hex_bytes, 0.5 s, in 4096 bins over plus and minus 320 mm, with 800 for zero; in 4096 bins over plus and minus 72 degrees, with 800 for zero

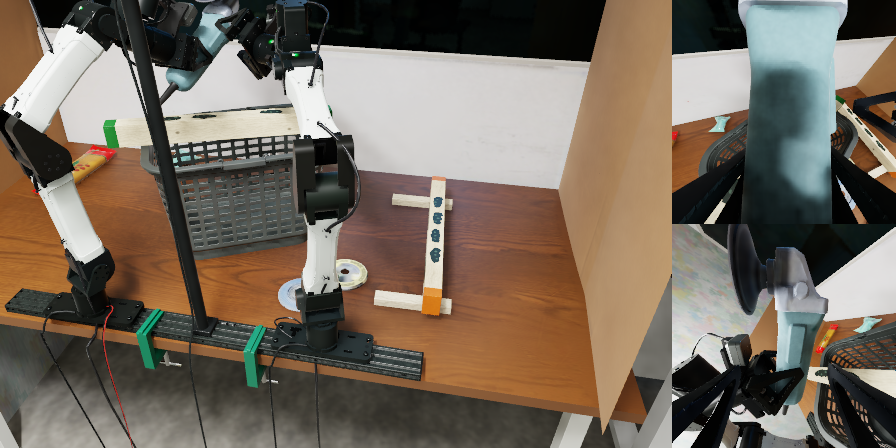R -211 329 1153, -80 1 60, 34 83 44, 86. L -293 374 1173, 47 49 74, 86 -5 -51, 56. Camera 853, 0 56 83, 100 -1 0

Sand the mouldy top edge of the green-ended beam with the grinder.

8008008008008008001F87FB8018047FE8027FED5B
